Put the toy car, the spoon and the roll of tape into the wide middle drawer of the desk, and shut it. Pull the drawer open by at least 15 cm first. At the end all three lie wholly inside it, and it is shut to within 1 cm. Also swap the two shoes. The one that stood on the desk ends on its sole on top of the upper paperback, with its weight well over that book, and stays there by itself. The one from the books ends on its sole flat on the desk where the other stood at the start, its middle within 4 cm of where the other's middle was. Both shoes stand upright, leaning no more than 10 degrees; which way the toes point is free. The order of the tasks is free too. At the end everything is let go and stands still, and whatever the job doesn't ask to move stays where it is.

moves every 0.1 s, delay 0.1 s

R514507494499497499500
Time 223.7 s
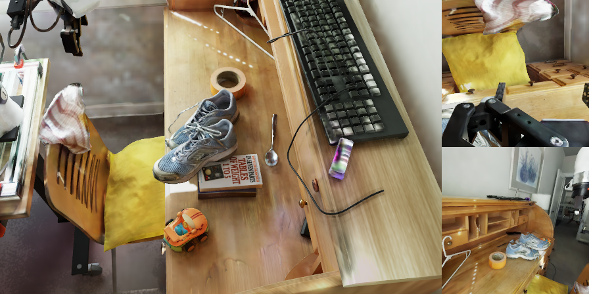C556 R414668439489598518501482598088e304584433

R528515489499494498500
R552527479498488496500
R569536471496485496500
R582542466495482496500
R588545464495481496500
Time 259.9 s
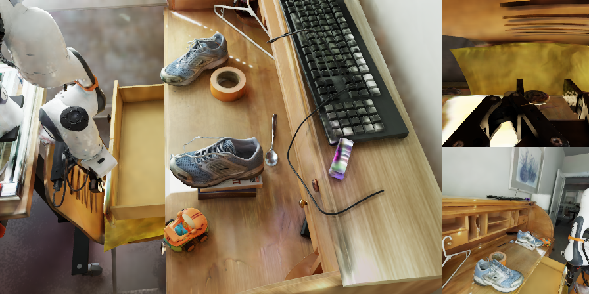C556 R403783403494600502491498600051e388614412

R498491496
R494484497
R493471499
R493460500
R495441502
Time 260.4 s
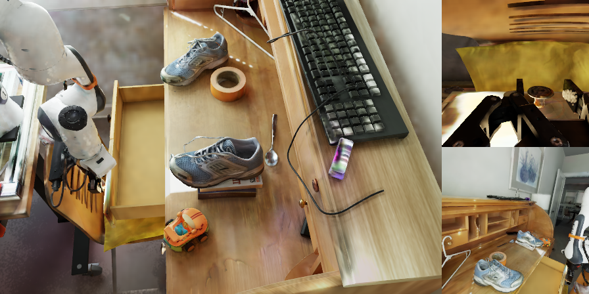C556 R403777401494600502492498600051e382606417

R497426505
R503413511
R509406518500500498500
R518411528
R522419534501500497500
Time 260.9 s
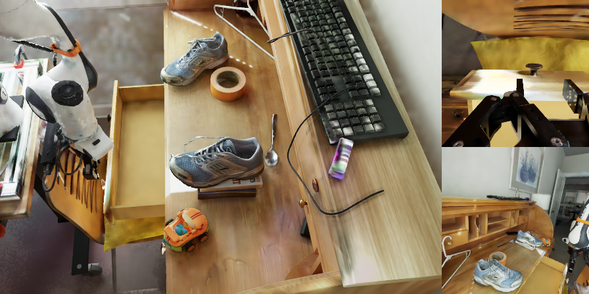C556 R409748404494600501491499600051e362589430

R530434537501500497500
R539445537
R551460539
R562471541
R571482544497499499500
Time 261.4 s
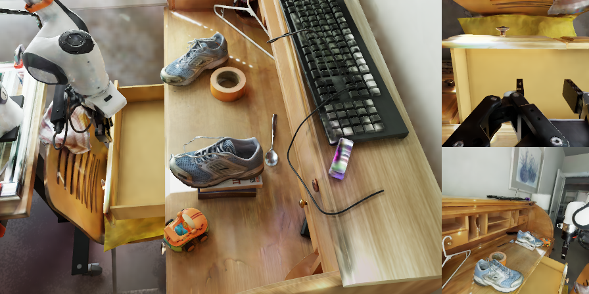C556 R426727421498600503491497600051e346582434

R575491546497500500500
R578500546
R580507545497500501500
R583513544497500501500
R584517545497500501500
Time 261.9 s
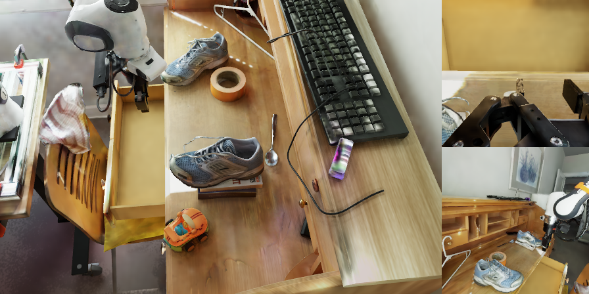C556 R450722438500600502491498600051e356586440

R584522546
R585525546
R585529546
R586531546
R585533546498501501500
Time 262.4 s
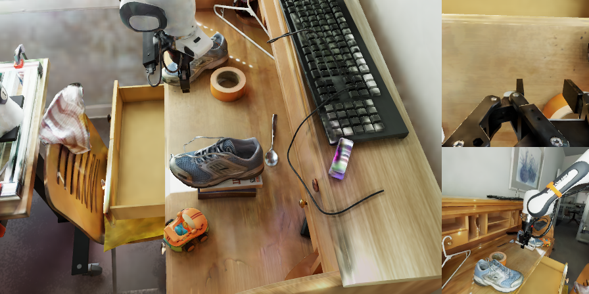C556 R478723457500600501491499600051e376597449

R585535546
R573534538
R562532530
R543528516
R528524505
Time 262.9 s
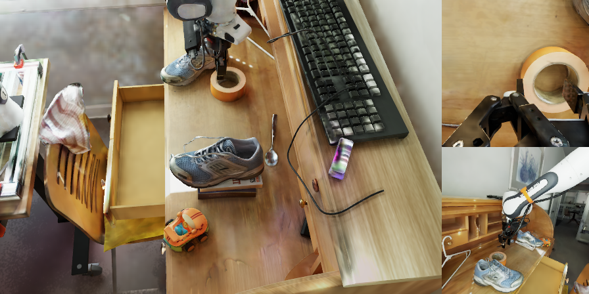C556 R502728472500600500491500600051e391613455

R517521499
R510518496
R507517494
R505515494
R503512496
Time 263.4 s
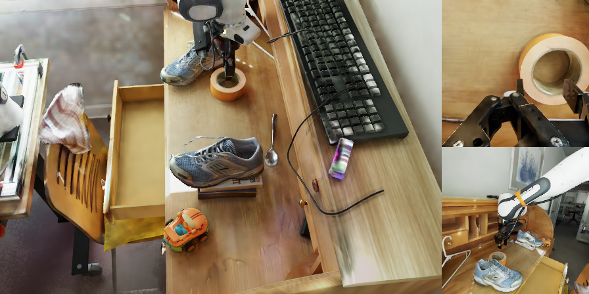C556 R505732471499600500492500600051e395619456

R502507500
R501501502
R500498502
R499497501
R498497500
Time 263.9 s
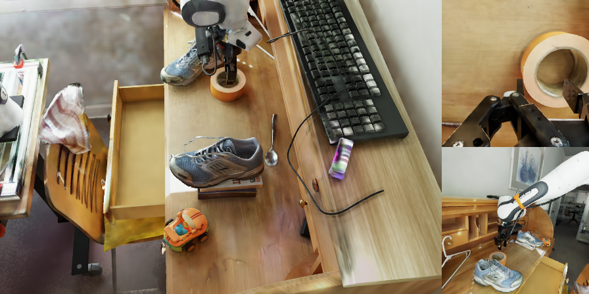C556 R506733471499600500492500600051e396621456

R498498499
R498498498
R498498499
R498498499
R498498499
R498498498
R497499498
R497500498
R497500498
R498500499
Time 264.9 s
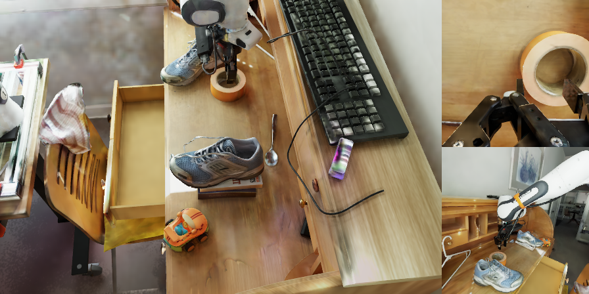C556 R505733471499600500491500600051e396620456

hold
hold
hold
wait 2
R502510498500500499500
R503518496
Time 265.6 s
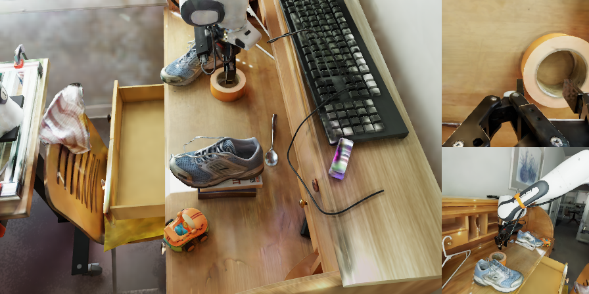C556 R505733471499600500492500600051e396621456

R503533496
R505545497
R506551498
R507552499
R508543500
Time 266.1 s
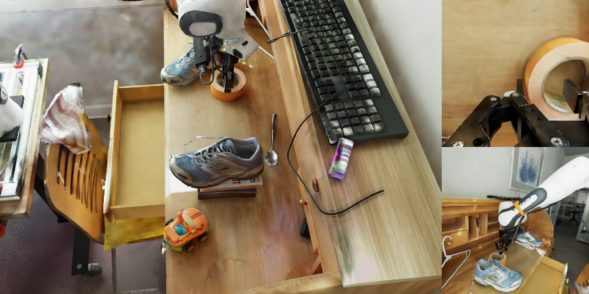C556 R503747469499600498492502600051e398625456

R509533502
R511520503
R512511503
R512506503
R511505503
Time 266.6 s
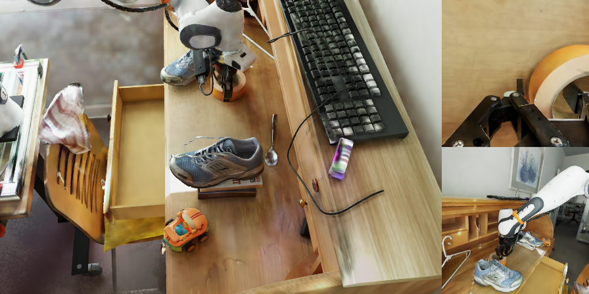C556 R503752469499600498491502600051e400629457

R510506503
R508506502
R506505502
R503503502
R501501502
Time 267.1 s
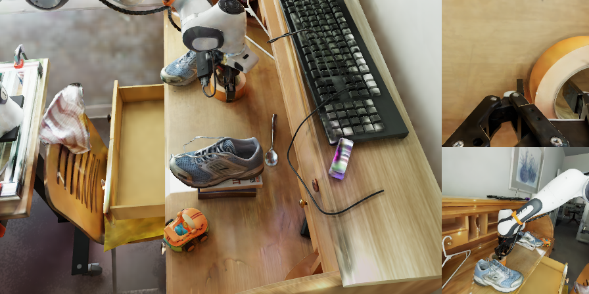C556 R506754469500600499492501600051e401631456

R499499502
R498498501
R497498500
R497498499
R497498499
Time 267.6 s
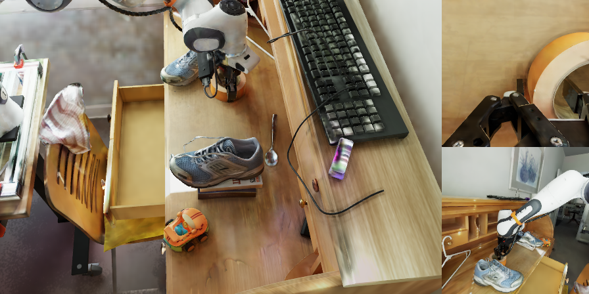C556 R506754470500600500492500600051e402632456

R498498499
R498498499
R499498499
R499498499
R499498499500500500460
R499498499500500500460
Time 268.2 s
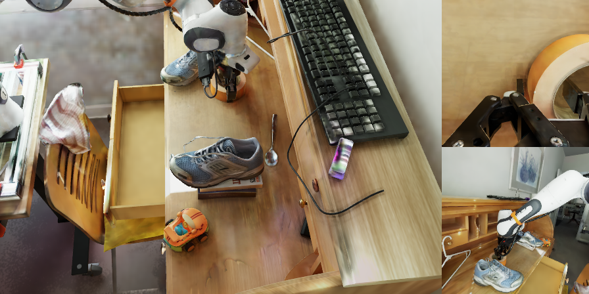C556 R506754470500600500491500600043e402632456

R499498499500500500460
R499498499500500500462
R498499499500500500472
R498500500500500500477
R499500500500500500477
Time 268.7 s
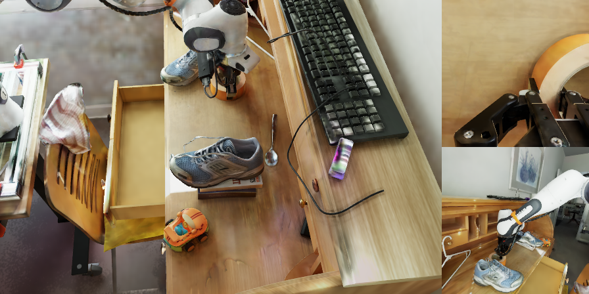C556 R506754470499600500491500600023e401631456

R499500500500500500477
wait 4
R503487501
R508474502
R508463502
R508455501
R500441499
R492431497
R475426494
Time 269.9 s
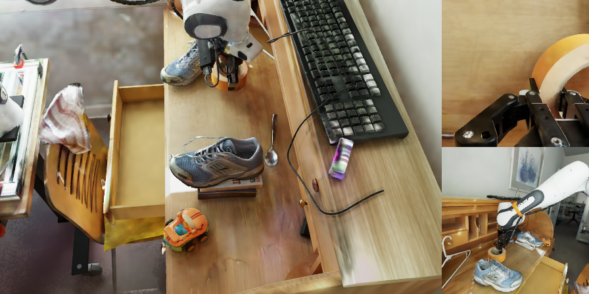C556 R507738471499600501492499600023e397622455

R461424491
R442431488
R429437486
R419451484
R414462484
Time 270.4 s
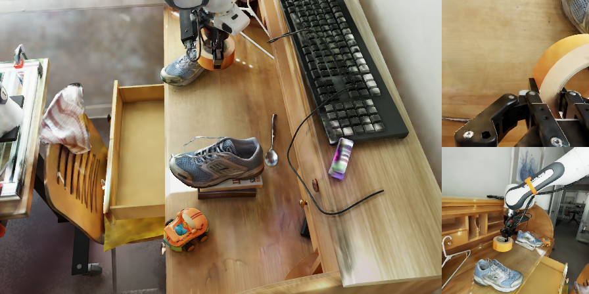C556 R487712468497600502491498600023e379601451

R413478485497500498490
R414491487498501496490
R416508490498501496490
R417519491498501495490
R426531493498501495490
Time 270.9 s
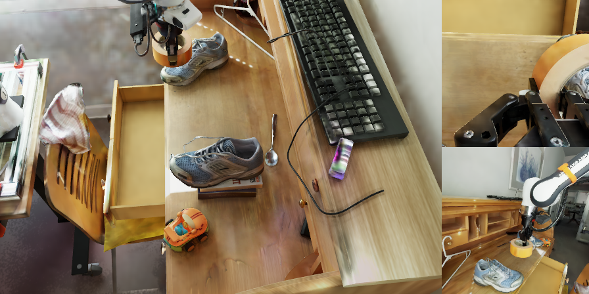C556 R457713466496600501490498599023e361587447

R436539495498502495490
R451548497499502495490
R464555499499501495490
R481562501499501495490
R495567503499501495490
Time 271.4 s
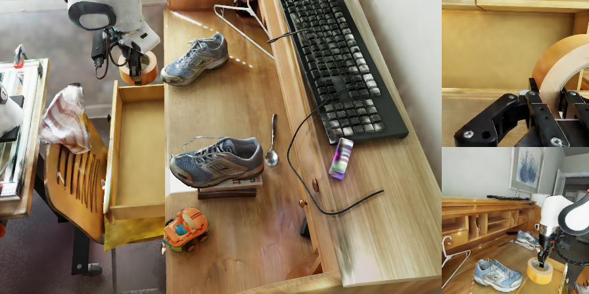C556 R432733464497600500490499599023e356586446

R507563506500502496490
R515558507500501497490
R519552507
R523548506
R524547506501500497490
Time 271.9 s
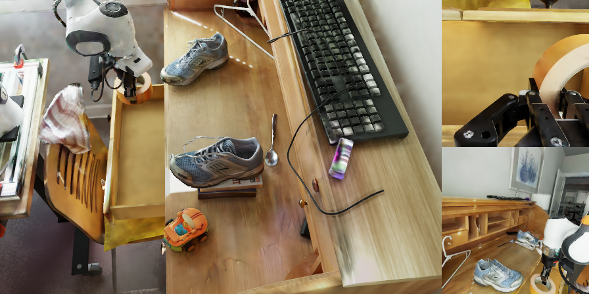C556 R428754463497600499491500600023e370593452

R524548507501500497490
R523549507501500497490
R522550508501500497490
R521549508501500497490
R519547508501500497490
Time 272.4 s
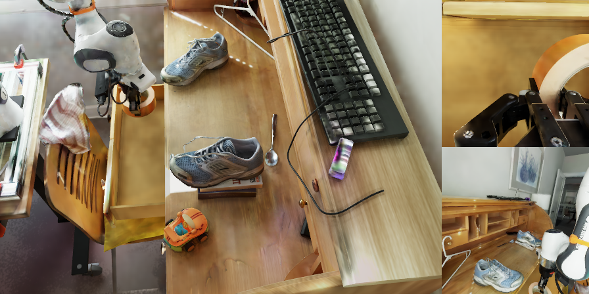C556 R429771463498600498492501600023e384605455

R514543507502500497490
R508540506502500497490
R507533505502500497490
R507527505502500497490
R511518507502500497490
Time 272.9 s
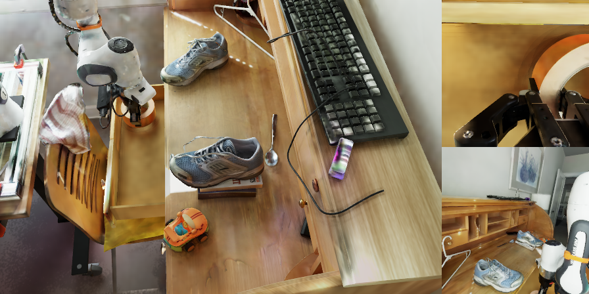C556 R426783462498600498492502600023e392614457

R514511508502500497490
R516506509502500497490
R517504509502500497490
R516503509502500497490
R516503509502500497490
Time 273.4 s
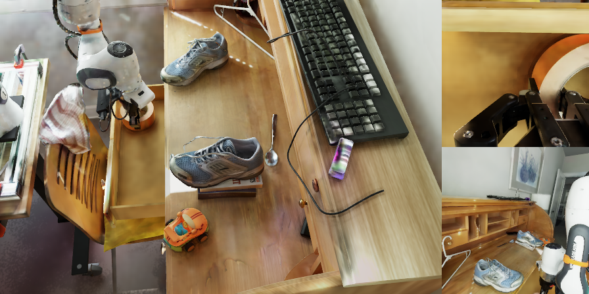C556 R426784462498600499492501600023e393616457

R513504507
R508504504
R504504501
R501502500
hold
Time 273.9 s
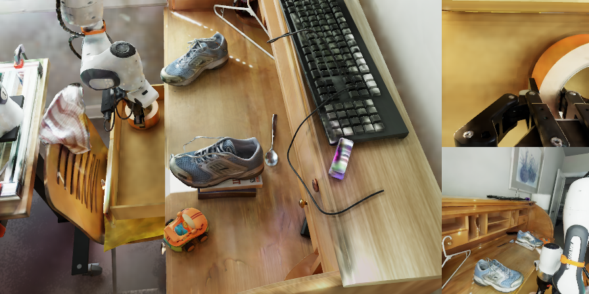C556 R430785464500600500492500600023e394618457

hold
R499498501
R499498500
R499498500
R499498500
R499498500
R499498500
R499498500
R499498500500500500526
R499498500500500500526
R499498500500500500526
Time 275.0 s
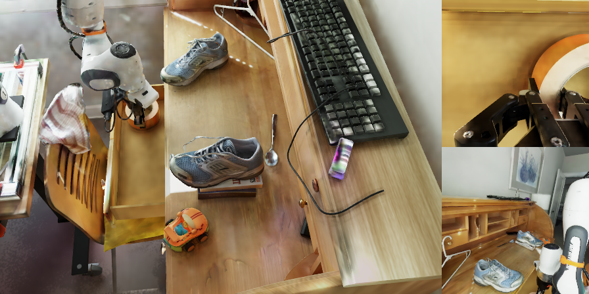C556 R430785464501600500492500600031e395618457

R498499499500500501518
R497500499500500501508
R497500499
R497500499
hold
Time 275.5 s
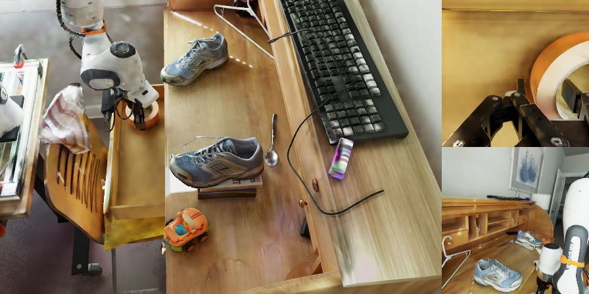C556 R430785464501600500492500600049e394617456

hold
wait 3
R496489500
R493478499
R494463499
R495451499
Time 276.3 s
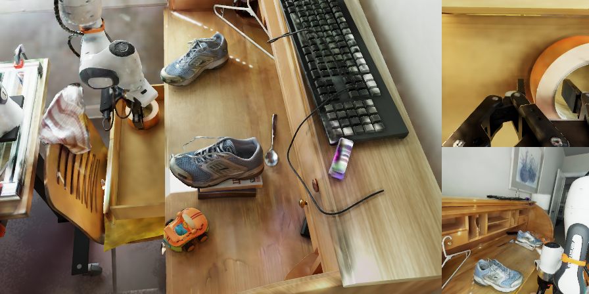C556 R429781464500600500492500600049e391613456

R498440499499505498500
R500432498499510497500
R508431496499518495500
R515432495500524493500
R530438491501529492500
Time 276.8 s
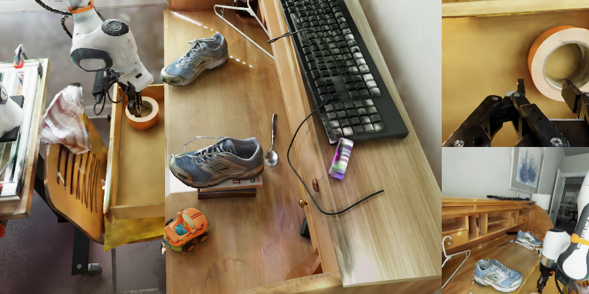C556 R432760462504600500505500600049e377599454

R543444487501532491500
R560454481503536490500
R575462478503539489500
R587472476505541488500
R594480475505542488500
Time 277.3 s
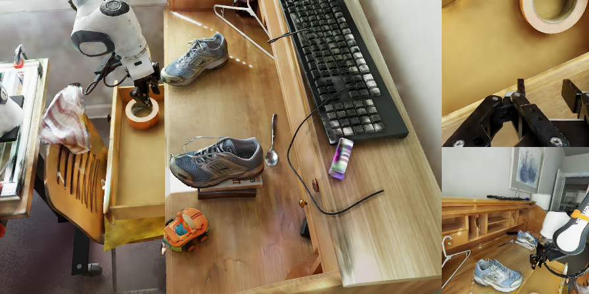C556 R454739453518598500551491585049e369592452

R598489475506542488500
R601497473507541489500
R604505472508541489495
R606509470509540488495
R607514471510540488500
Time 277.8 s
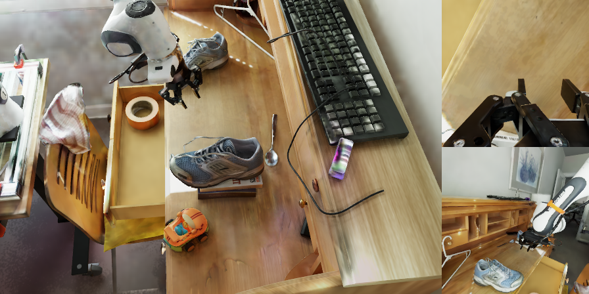C556 R486732441533594498584472546043e379601453

R607518473511539488500
R607521475513538488500
R606522477514537487500
R592522482512531489500
R579522486510524491500
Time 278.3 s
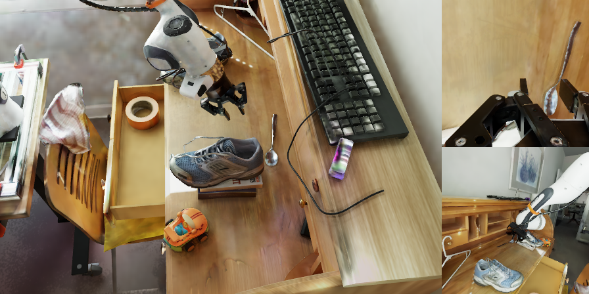C556 R518734430545589495589455500043e393616454

R555519494506515494500
R536516499503508496500
R522513502501504498500
R514510504
R511509504
